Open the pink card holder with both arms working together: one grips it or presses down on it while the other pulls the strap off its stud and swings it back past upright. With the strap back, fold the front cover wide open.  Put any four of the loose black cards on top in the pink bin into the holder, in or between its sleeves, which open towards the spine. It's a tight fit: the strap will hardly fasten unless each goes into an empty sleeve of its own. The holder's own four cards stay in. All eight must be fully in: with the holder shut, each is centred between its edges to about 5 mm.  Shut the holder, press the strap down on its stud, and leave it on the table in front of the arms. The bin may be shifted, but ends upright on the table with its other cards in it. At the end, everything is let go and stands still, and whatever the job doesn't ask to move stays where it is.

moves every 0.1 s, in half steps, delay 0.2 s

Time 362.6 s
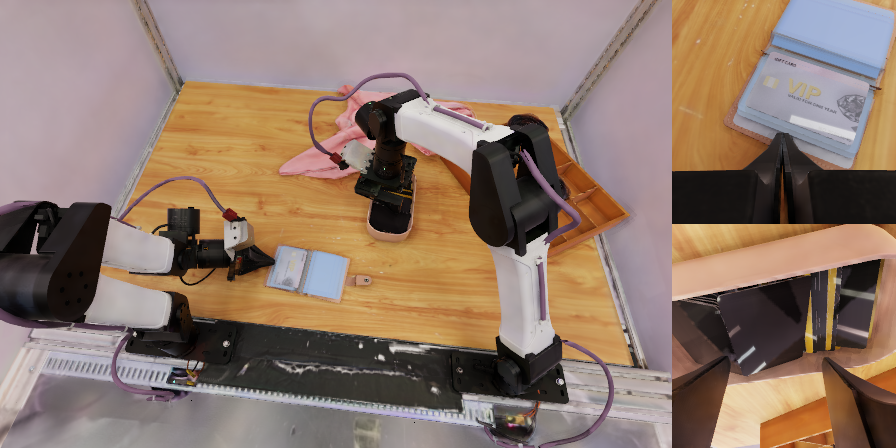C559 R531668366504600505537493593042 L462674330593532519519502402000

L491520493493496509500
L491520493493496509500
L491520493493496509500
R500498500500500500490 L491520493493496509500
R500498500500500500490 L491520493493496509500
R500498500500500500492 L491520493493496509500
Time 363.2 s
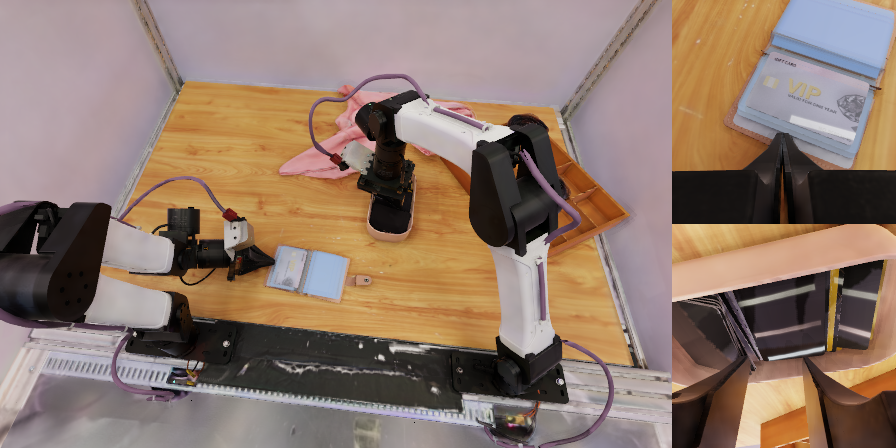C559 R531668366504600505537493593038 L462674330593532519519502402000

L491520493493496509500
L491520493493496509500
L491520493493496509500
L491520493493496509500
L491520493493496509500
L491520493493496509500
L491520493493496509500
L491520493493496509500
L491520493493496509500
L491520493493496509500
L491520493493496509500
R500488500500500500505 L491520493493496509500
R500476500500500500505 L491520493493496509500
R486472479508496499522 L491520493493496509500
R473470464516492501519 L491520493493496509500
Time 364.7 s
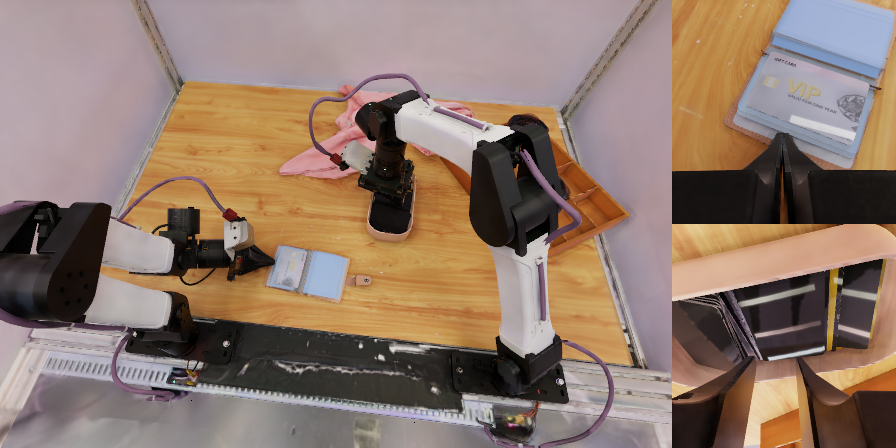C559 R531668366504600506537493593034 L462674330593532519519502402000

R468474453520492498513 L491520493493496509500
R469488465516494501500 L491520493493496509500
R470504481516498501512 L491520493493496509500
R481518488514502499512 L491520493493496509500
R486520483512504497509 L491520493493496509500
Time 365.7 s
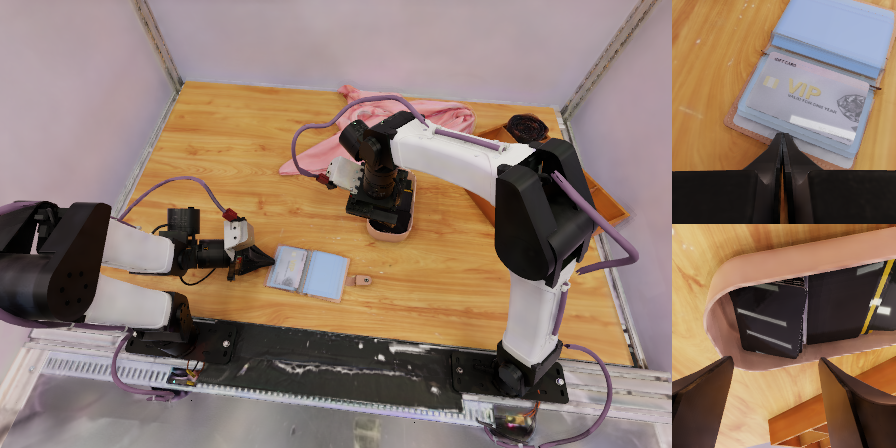C559 R525663355503598518528482594065 L462674330593532519519502402000

R496528502 L491520493493496509500
R494522505 L491520493493496509500
R492518503 L491520493493496509500
R494516503 L491520493493496509500
R494516501 L491520493493496509500
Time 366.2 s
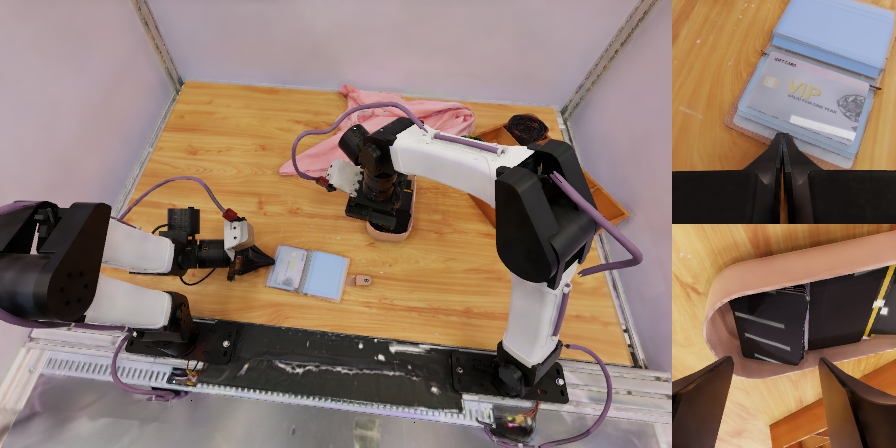C559 R525665355503598520529480594065 L462674330593532519519502402000

R496516500 L491520493493496509500
R496516498 L491520493493496509500
R496516498 L491520493493496509500
R498512498 L491520493493496509500
R500510500 L491520493493496509500
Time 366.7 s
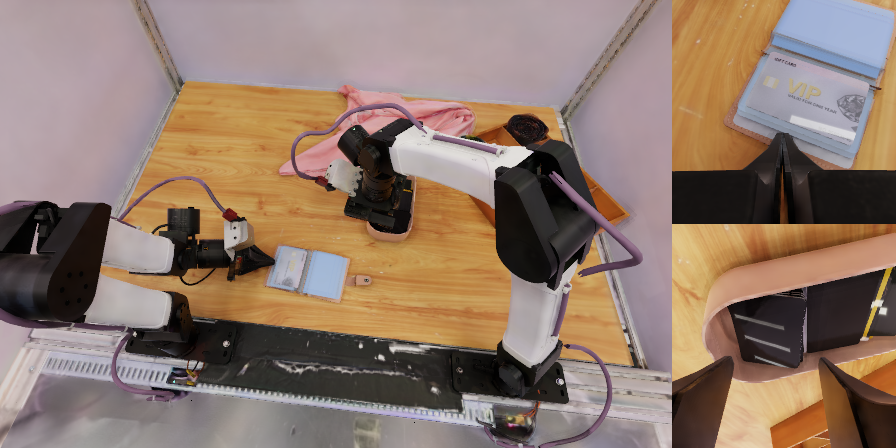C559 R524665355503598521530479593065 L462674330593532519519502402000

R502510500 L491520493493496509500
R502510498 L491520493493496509500
R502510498 L491520493493496509500
R504508498 L491520493493496509500
R502506498 L491520493493496509500
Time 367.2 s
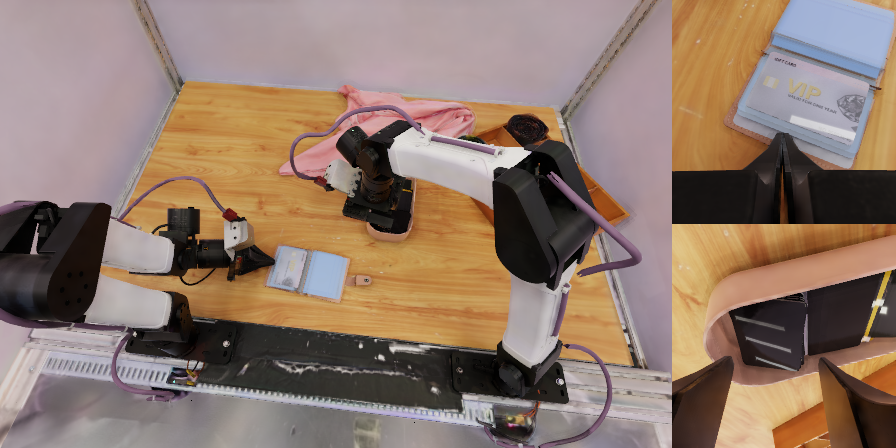C559 R524666355504598521531479593065 L462674330593532519519502402000

L491520493493496509500
L491520493493496509500
L491520493493496509500
R500508500 L491520493493496509500
R498514500 L491520493493496509500
R498520500 L491520493493496509500
R496522502 L491520493493496509500
R494514503 L491520493493496509500
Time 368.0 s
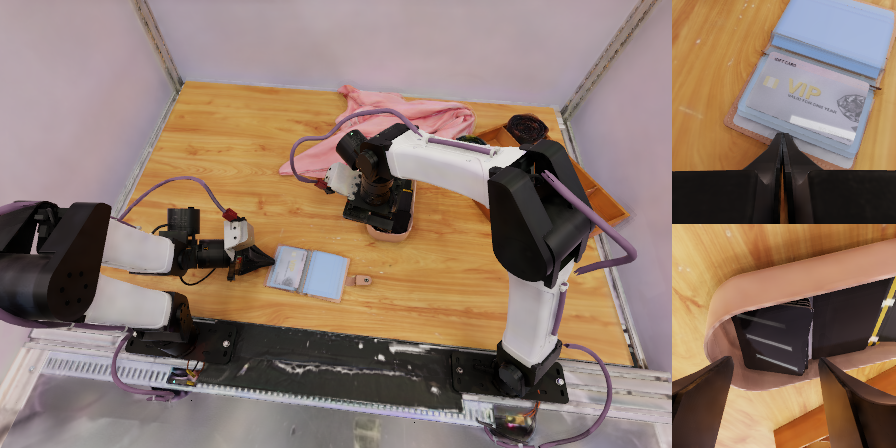C559 R524668355505598520530479593065 L462674330593532519519502402000

R494512505 L491520493493496509500
R496514502 L491520493493496509500
R496514500 L491520493493496509500
R496514500 L491520493493496509500
R498510498 L491520493493496509500
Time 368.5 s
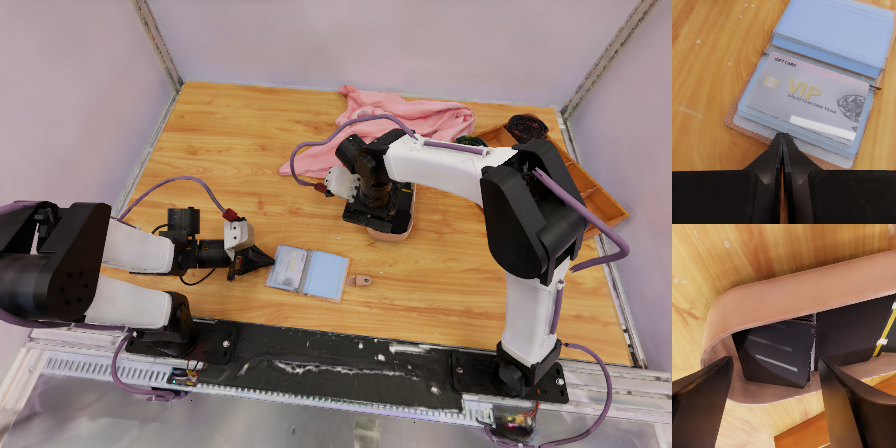C559 R524671356505598521531479593065 L462674330593532519519502402000

R498506496 L491520493493496509500
R498506496 L491520493493496509500
R495506494 L491520493493496509500
R495506494 L491520493493496509500
R498506496 L491520493493496509500
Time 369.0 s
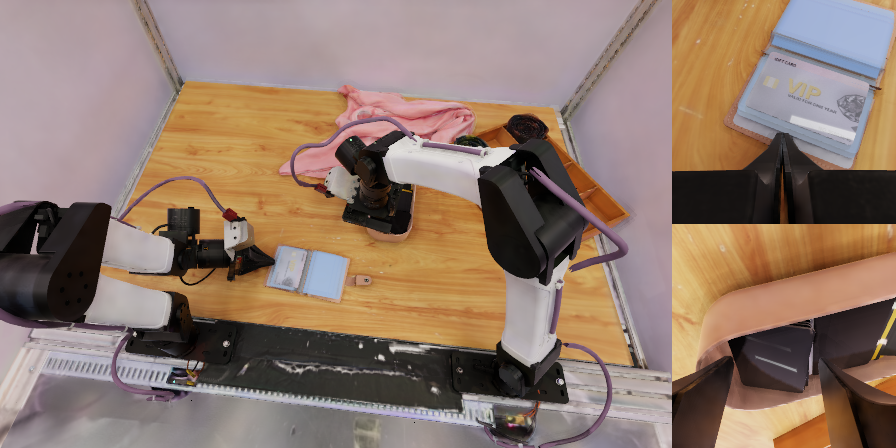C559 R524672356505597522531478593065 L462674330593532519519502402000

R498504496 L491520493493494509500
R498504496 L491520493493496509500
R498504496 L491520493493496509500
R498504496 L489520493493494509500
R498502496 L491520493493494509500
R498502496 L491520493493496509500
L491520493493496509500
L489520493493494509500
L491520493493496509500
L491520493493496509500
R498498498 L491520493493496509500
R498496498 L491520493493496509500
R500496500 L491520493493496509500
R500496500 L491520493493496509500
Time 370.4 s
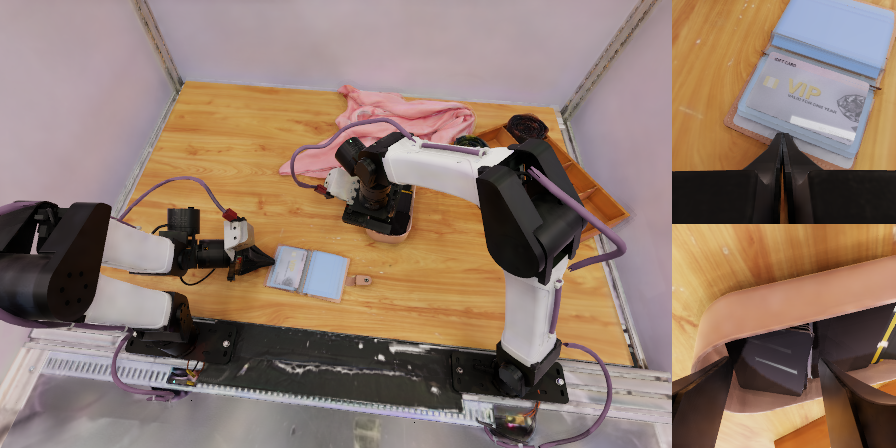C559 R524672356505598521530479593065 L462674330593532519519502402000

R502496500 L491520493493496509500
R502494502 L491520493493496509500
R502496502 L491520493493496509500
R502496502 L491520493493496509500
R502496502 L491520493493496509500
R502496502 L491520493493496509500
R502494502 L491520493493496509500
R502494502 L491520493493496509500
R502496502 L491520493493494509500
R500496502 L491520493493494509500
R500496502 L491520493493496509500
R500496502 L489520493493494509500
R500496504 L489520493493494509500
R498496504 L491520493493496509500
R498496504 L491520493493496509500
R498496504 L491520493493496509500
R498496504 L491520493493496509500
R498496504 L491520493493496509500
R498496504 L491520493493496509500
R499496506 L491520493493496509500
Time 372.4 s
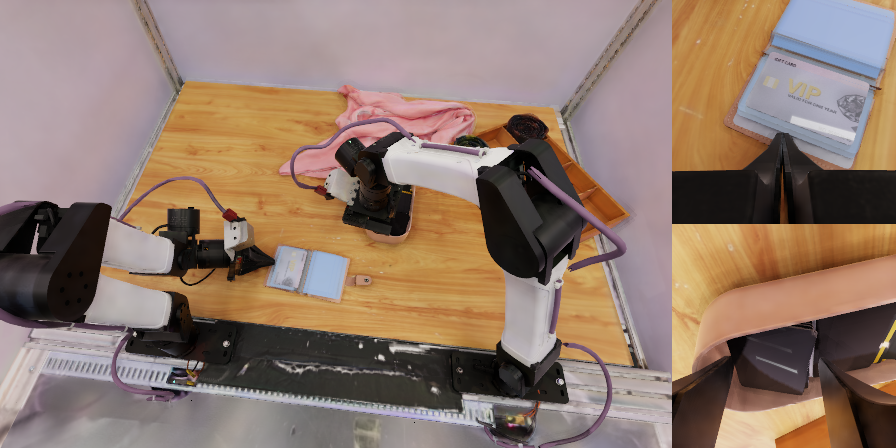C559 R524672355505598520530480593065 L462674330593532519519502402000

R498496504 L491520493493496509500
R498498504 L491520493493496509500
R498498504 L491520493493496509500
L491520493493496509500
R500498502500500500482 L491520493493496509500
R500500502500500500482 L491520493493496509500
R500500502500500500487 L491520493493496509500
R502500500500500500495 L491520493493496509500
R502500500500500500495 L491520493493496509500
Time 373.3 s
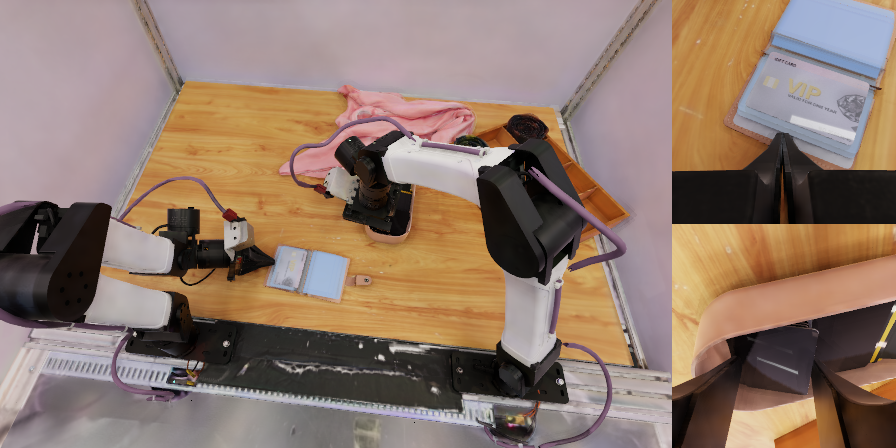C559 R524672355504598520530479593052 L462674330593532519519502402000

R502500500500500500495 L491520493493496509500
R502500500500500500505 L491520493493496509500
L491520493493496509500
L491520493493496509500
L491520493493496509500
L491520493493496509500
R500492500 L491520493493496509500
R500486502 L491520493493496509500
R500462502 L491520493493496509500
R500438504 L491520493493496509500
R500442502 L491520493493496509500
R504458498 L491520493493496509500
R505474493 L491520493493496509500
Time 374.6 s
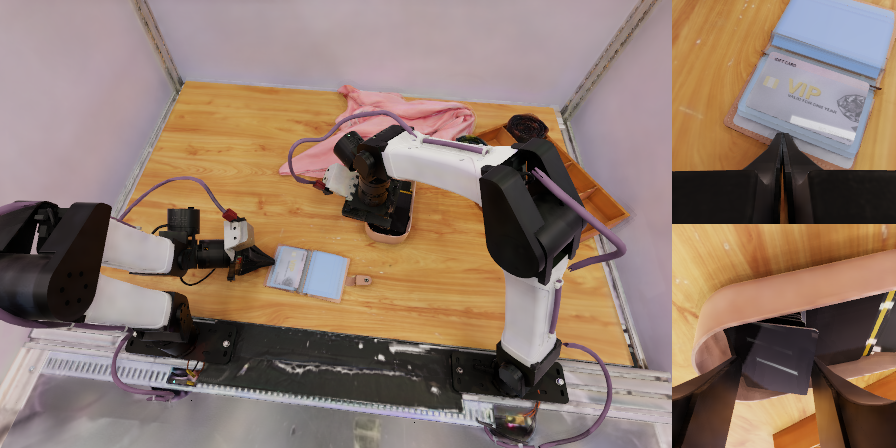C559 R523667356504598520530479593052 L462674330593532519519502402000

R505482493 L491520493493496509500
R504482496 L491520493493496509500
R502482498 L491520493493496509500
R500482500 L491520493493496509500
R500486500 L491520493493496509500
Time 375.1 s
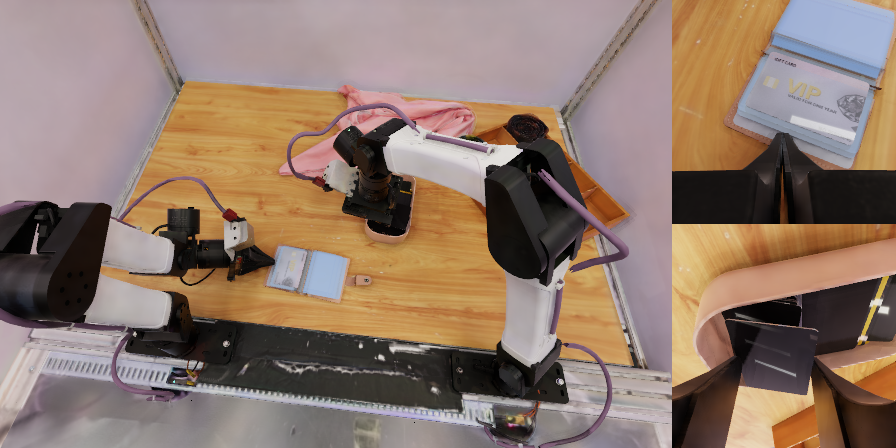C559 R524666356505598519530480593052 L462674330593532519519502402000

R498492502 L491520493493496509500
L491520493493496509500
L491520493493496509500
L491520493493496509500
L491520493493496509500
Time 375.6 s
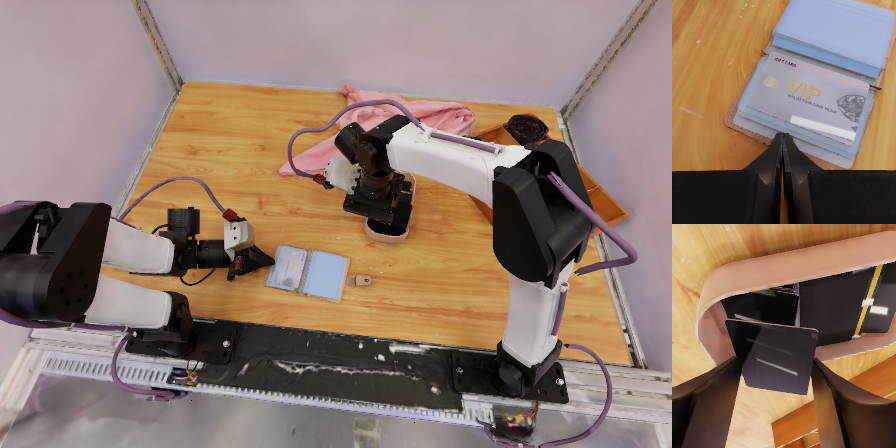C559 R524663356504598520530479593052 L462674330593532519519502402000

L491520493493496509500
L491520493493496509500
R500504500 L491520493493496509500
R500504500 L491520493493496509500
R500504498 L491520493493496509500
R500504498 L491520493493496509500
R500504500 L491520493493496509500
R500504500 L491520493493496509500
R500504500 L491520493493496509500
R500504500 L491520493493496509500
R500504500 L491520493493496509500
L491520493493496509500
R489498493498516500500 L491520493493496509500
R479490486496530502500 L491520493493496509500
R468488479494544505500 L491520493493496509500
R461492467492554505500 L491520493493496509500
R456500454490558503500 L491520493493496509500
R453506446488560501500 L491520493493496509500
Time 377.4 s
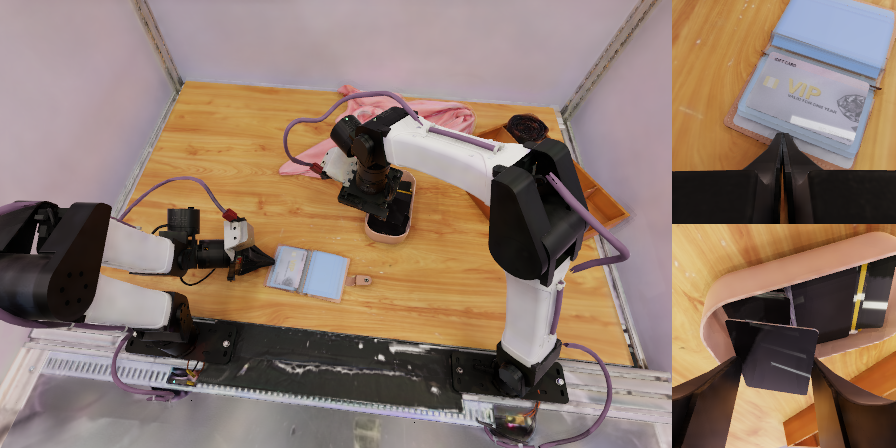C559 R520660356503598521543479588052 L462674330593532519519502402000

R449508444488562501500 L491520493493496509500
R447508445488562501500 L491520493493496509500
R445510443488564501500 L491520493493496509500
R444512441488564501500 L491520493493496509500
R442514441488564501500 L491520493493496509500
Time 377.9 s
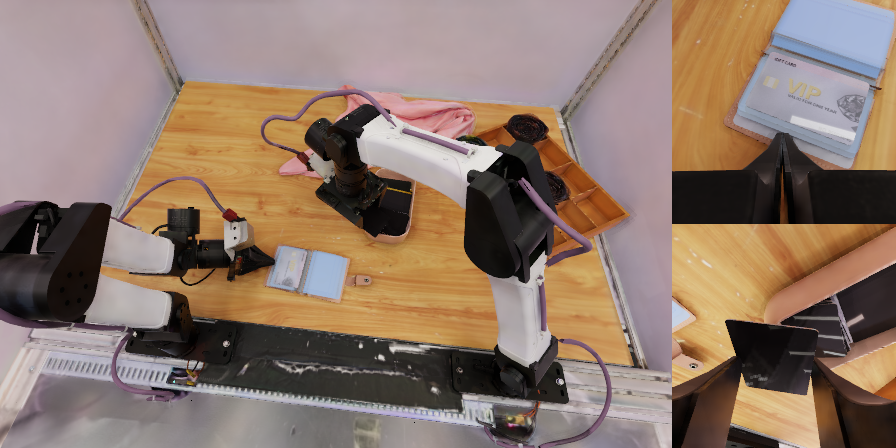C559 R508660349505599516568485571052 L462674330593532519519502402000

R440516441490564499500 L491520493493496509500
R439518443490564499500 L491520493493496509500
R440520441490564499500 L491520493493496509500
R445524443490564499500 L491520493493496509500
R445524445490564499500 L491520493493496509500
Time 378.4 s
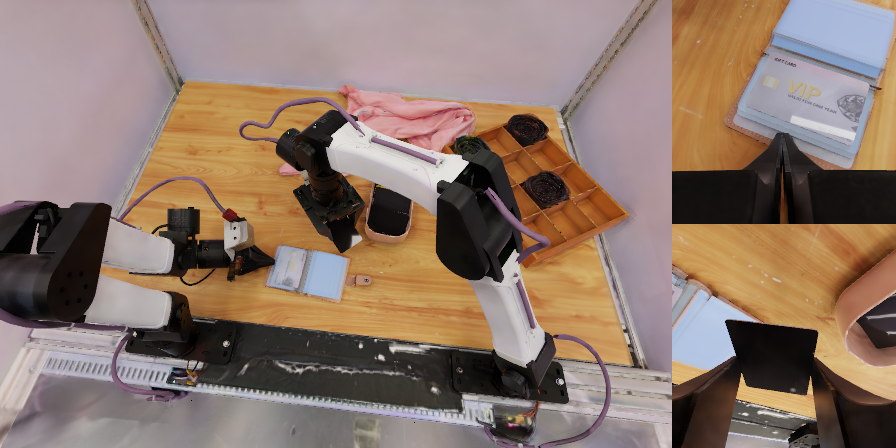C559 R495661341505599510588491546052 L462674330593532519519502402000

R445526449490564499500 L491520493493496509500
R449526452490562499500 L491520493493496509500
R467522463492550497500 L491520493493496509500
R475522466492546497500 L491520493493496509500
R477520472494542497500 L491520493493496509500
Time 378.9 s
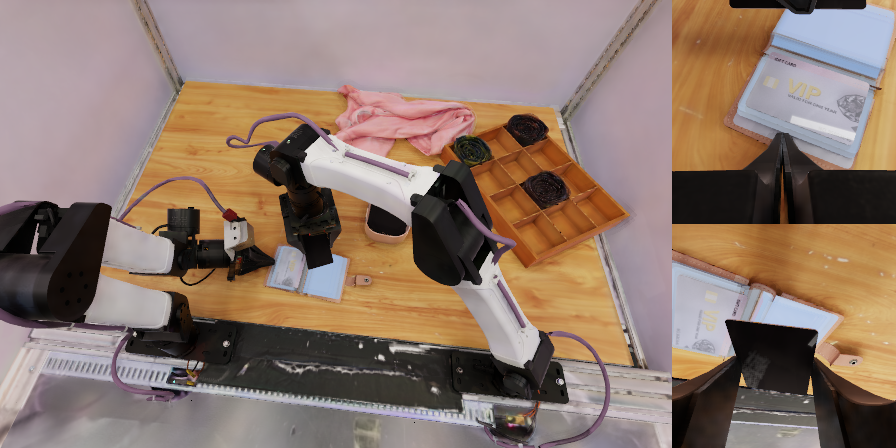C559 R484665333504600504598495517052 L462674330593532519519502402000

R480522474494538497500 L491520493493496509500
R482522476496532496500 L491520493493496509500
R484522479496528496500 L491520493493496509500
R486522483496526496500 L491520493493496509500
R486524483496526496500 L491520493493496509500
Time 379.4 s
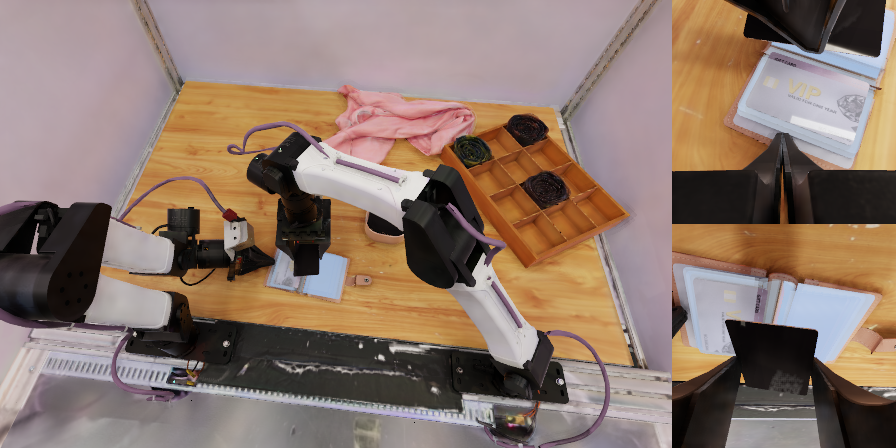C559 R481666330504600501600496498052 L462674330593532519519502402000

R486528483496526496500 L491520493493496509500
R486528483496526498500 L491520493493496509500
R491526485496522496500 L491520493493496509500
R495524486498516496500 L491520493493496509500
R501524488497512494500 L491520493493496509500
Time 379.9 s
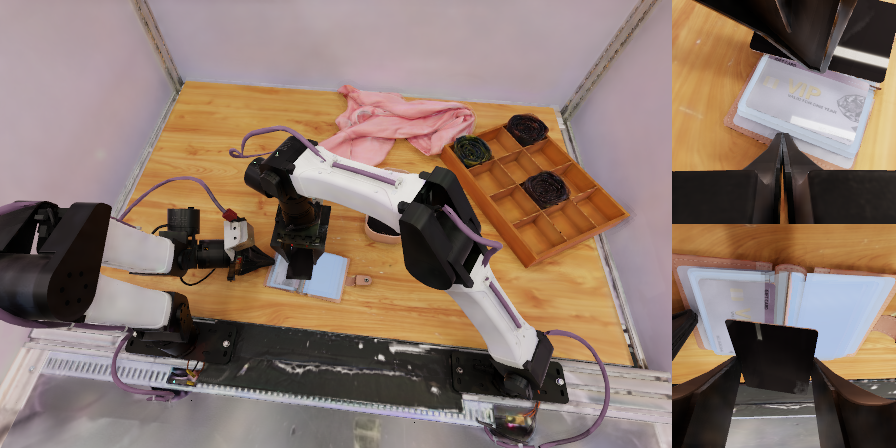C559 R478667329503600500599497486052 L462674330593532519519502402000

R505524488497508494500 L491520493493496509500
R507524487497506492500 L491520493493496509500
R509524487495504492500 L491520493493496509500
R505518489497504494500 L491520493493496509500
R505514493497502494500 L491520493493496509500
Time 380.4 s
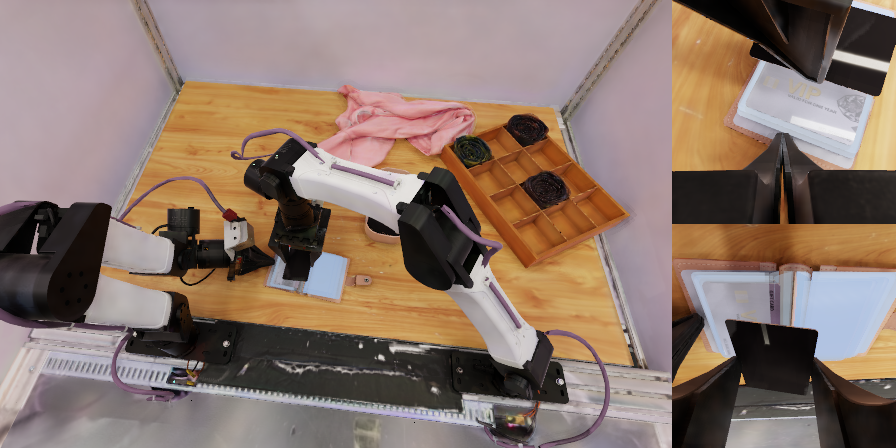C559 R478669328503600499598497482052 L462674330593532519519502402000

R506510495 L491520493493496509500
R502506500 L491520493493496509500
L491520493493496509500
R500498502 L491520493493496509500
R500496504 L491520493493496509500
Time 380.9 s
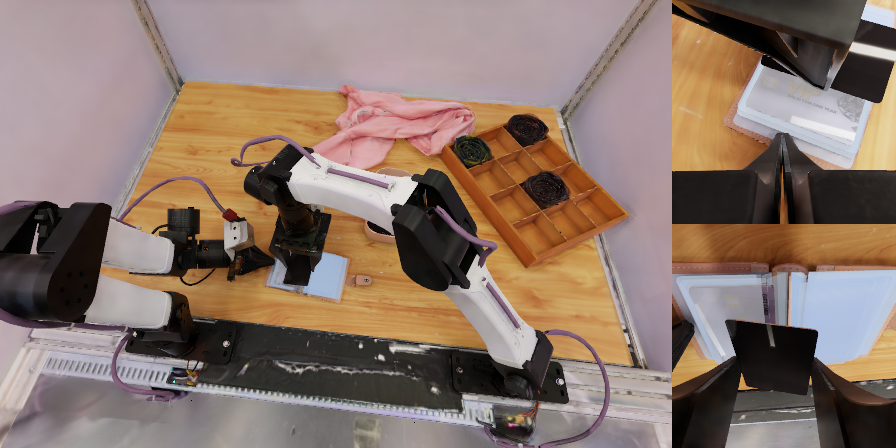C559 R478671327505600498598495481052 L462674330593532519519502402000

R498496504 L491520493493496509500
R500496502 L491520493493496509500
R498496504 L491520493493496509500
R498496502 L491520493493496509500
R498496502 L491520493493496509500
R498498504 L491520493493496509500
R498498502 L491520493493496509500
R498498502 L491520493493496509500
R498496502 L491520493493496509500
R498496502 L491520493493496509500
R498498502 L491520493493496509500
R500498502 L491520493493496509500
L491520493493496509500
L491520493493496509500
R500506502 L491520493493496509500
R500510504 L491520493493496509500
R501516506 L491520493493496509500
R502516504 L491520493493496509500
R504522504 L491520493493496509500
R506528501 L491520493493496509500
R508528499 L491520493493496509500
R512528497497500494500 L491520493493496509500
R514528497495500492500 L491520493493496509500
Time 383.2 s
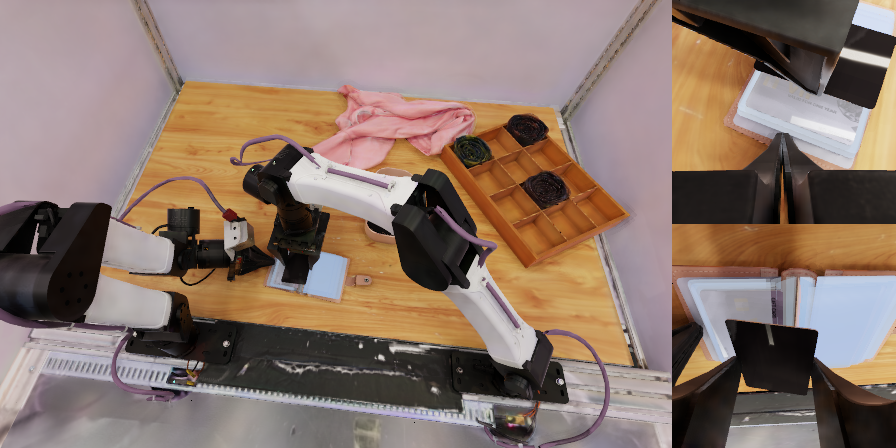C559 R476671328503600500598497481052 L462674330593532519519502402000

R516526495495500492500 L491520493493496509500
R514524495495500494500 L491520493493496509500
R512518497 L491520493493496509500
R512514497 L491520493493494509500
R514514497 L491520493493496509500
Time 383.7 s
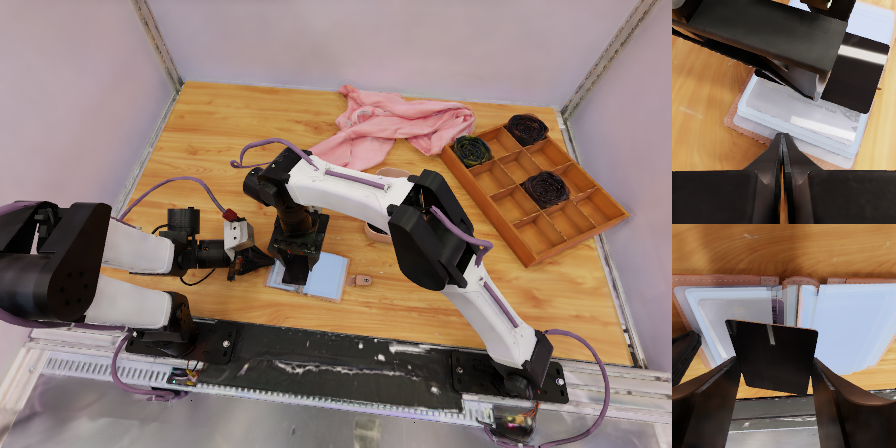C559 R477673328504600499598496481052 L462674330593532519519502402000

R514514495 L491520493493494509500
R510510497 L489520493493494509500
R504504498 L491520493493494509500
L489520493493494509500
L491520493493496509500
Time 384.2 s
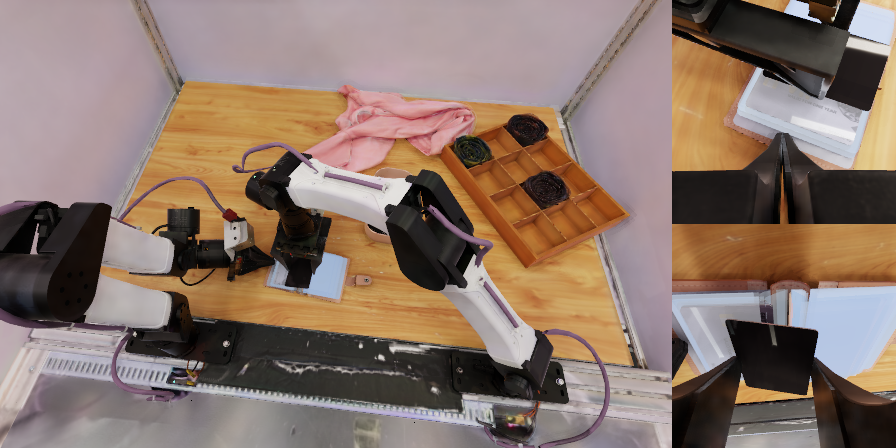C559 R478675327506600498598494481052 L462674330593532519519502402000

L489520493493496509500
L491520493493496509500
L491518493493496509500
L491518495493496509500
R500496502 L491518493493496509500
R500496504 L491518495493496509500
R500496504 L491518495493496509500
R500496502 L491518495493496509500
R498496502 L491518495493496509500
R500496502 L491518495493496509500
R500496502 L491518495493496509500
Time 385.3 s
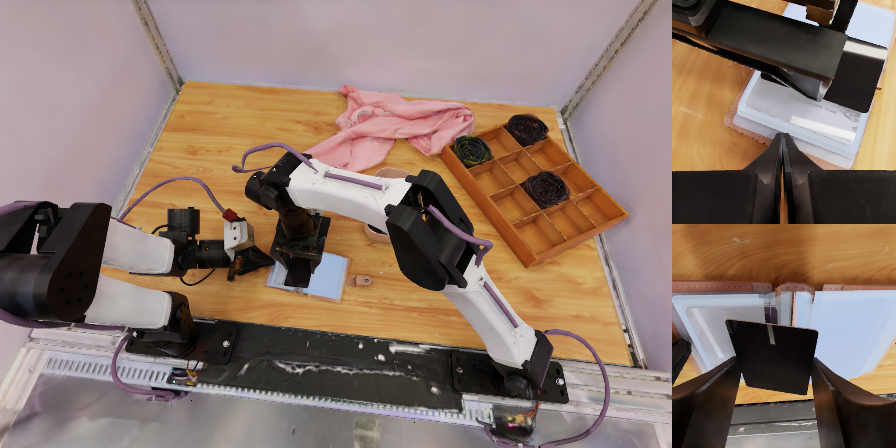C559 R478675328505600498598495482052 L462674330593532519519502402000

R500496502 L491518495493496509500
R498496502 L491518495493494509500
R498496502 L491518495493494509500
R498496502 L489518495493494509500
L489520493493494509500
L489520493493494509500
R502504498 L491520493493496509500
R502504498 L491520493493496509500
L491520493493496509500
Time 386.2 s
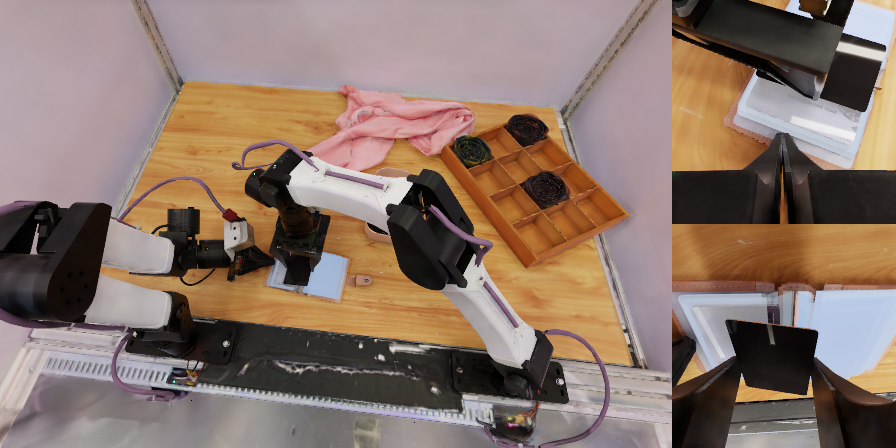C559 R478674328505600498598495482052 L462674330593532519519502402000

L491520493493496509500
L491520493493496509500
R500500498500500500514 L491520493493496509500
R500500498500500500507 L491520493493496509500
R500500498500500500505 L491520493493496509500
L491520493493496509500
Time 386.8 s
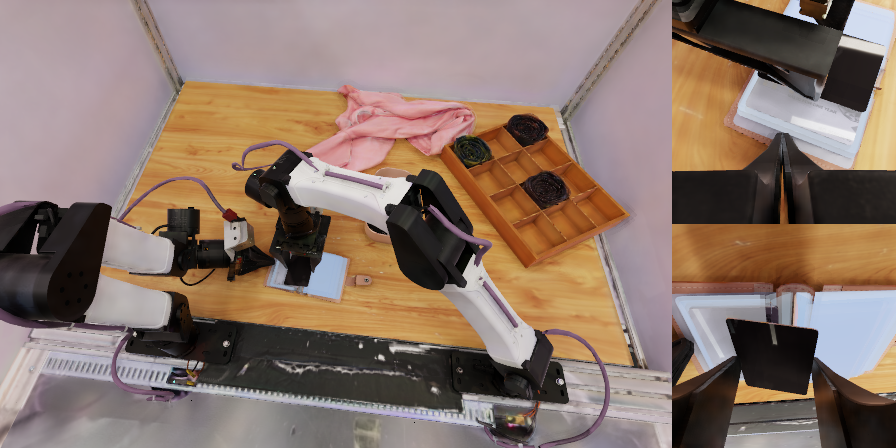C559 R478675328505600498598495482063 L462674330593532519519502402000

L491520493493496509500
L491520493493496509500
L491520493493496509500
L491520493493496509500
L491520493493496509500
L491520493493496509500
L491520493493496509500
L491520493493496509500
L491520493493496509500
L491520493493496509500
L491520493493496509500
R496500502500500500493 L491520493493496509500
R494498505500500500493 L491520493493496509500
R491498507500500500487 L491520493493496509500
R487498507500500500491 L491520493493496509500
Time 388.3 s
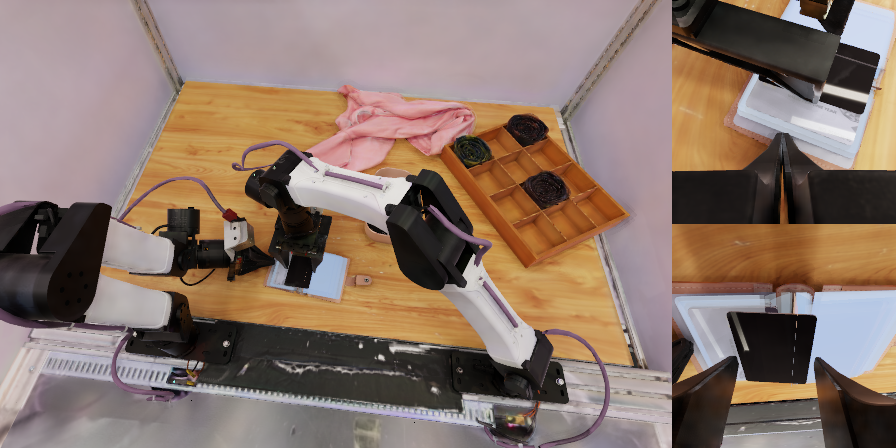C559 R478675328505600498598495482054 L462674330593532519519502402000

R487502507500500500493 L491520493493496509500
R492504505 L491520493493496509500
R496504502 L491520493493496509500
R496506502 L491520493493496509500
R496508502 L491520493493496509500
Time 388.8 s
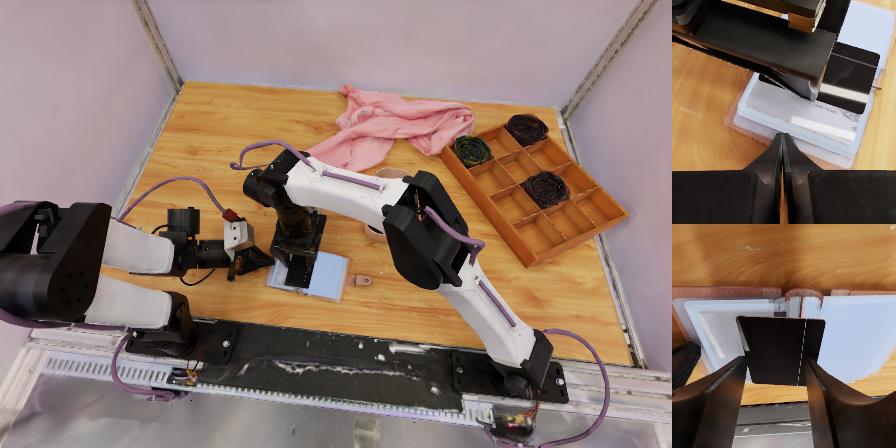C559 R477675329505600498598495482045 L462674330593532519519502402000

R496510502 L491520493493496509500
R496510502 L491520493493496509500
R496510502 L491520493493496509500
R496510502 L491520493493496509500
R496510502 L491520493493496509500
R496508502 L491520493493496509500
R496508502 L491520493493496509500
R496508502 L491520493493496509500
R498508502 L491520493493496509500
R500508500 L491520493493496509500
R500508500 L491520493493496509500
R502506500 L491520493493496509500
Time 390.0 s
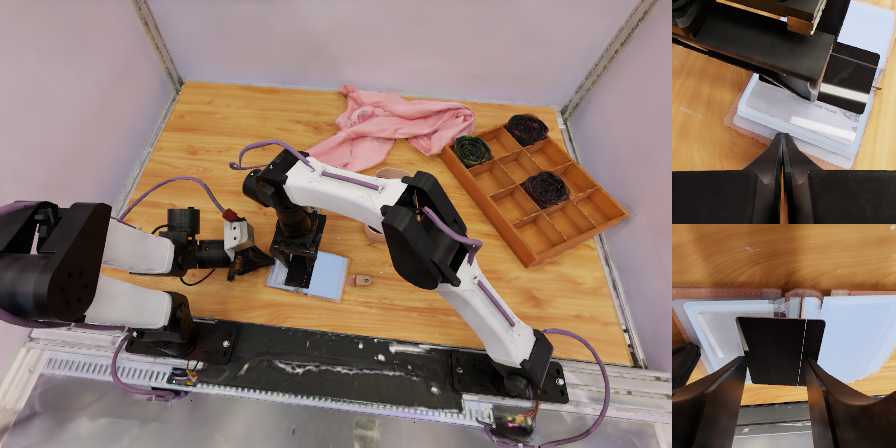C559 R477675329506600498598494482045 L462674330593532519519502402000

R504506500 L491520493493496509500
R506506499500500500505 L491520493493496509500
R508506497500500500505 L491520493493496509500
R510506497500500498505 L491520493493496509500
R514506495 L491520493493496509500
R512506495 L491520493493496509500
R512506497 L491520493493496509500
R508504499 L491520493493496509500
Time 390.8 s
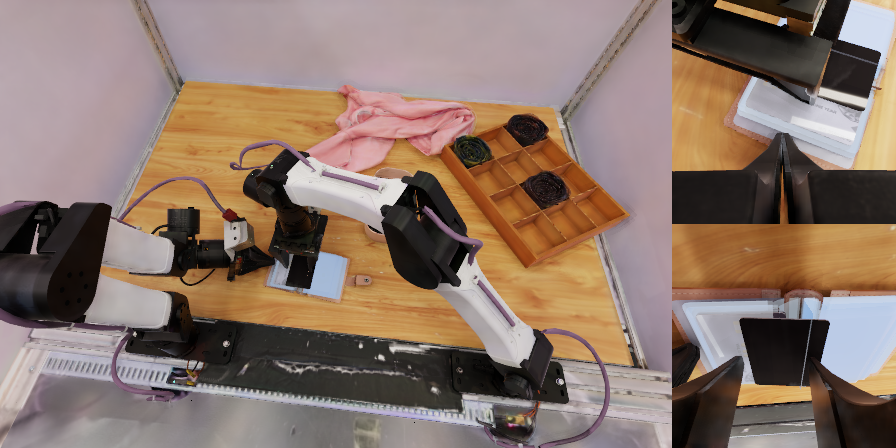C559 R477676328506600497598494482050 L462674330593532519519502402000

R506500501 L491520493493496509500
R504500500 L491520493493496509500
R504500500 L491520493493496509500
R504500500 L491520493493496509500
R504500500 L491520493493496509500
R504500500502500504500 L491520493493496509500
R504500500503500508500 L491520493493496509500
R502500500503500512500 L491520493493496509500
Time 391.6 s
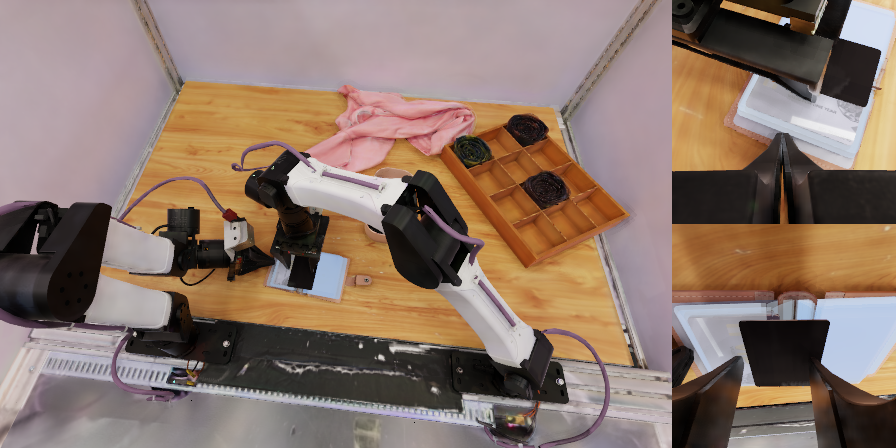C559 R478676328506600497598493482050 L462674330593532519519502402000

R502500500503498514500 L491520493493496509500
R504502498503498510500 L491520493493496509500
R506502497503498506500 L491520493493496509500
R506504497 L491520493493496509500
R508504497 L491520493493496509500
